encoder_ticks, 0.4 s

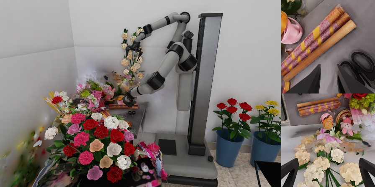R joints -24 162 38 -141 90 14 -49, 395 -148 428, 29 0 -96, 96 0 29, 89. L joints -45 42 -74 -97 -9 -5 -27, 403 -18 66, 14 -68 -72, -80 36 -49, 23. Camera 131 1233 631, 13 -93 -34, -99 -14 0
1777,3891,2484,439,3068,2211,1488,89,1537,2529,1203,939,1947,1993,1737,23

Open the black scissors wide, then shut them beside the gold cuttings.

1777,3891,2484,439,3068,2211,1488,89,1569,2578,1194,863,2087,2107,1771,22
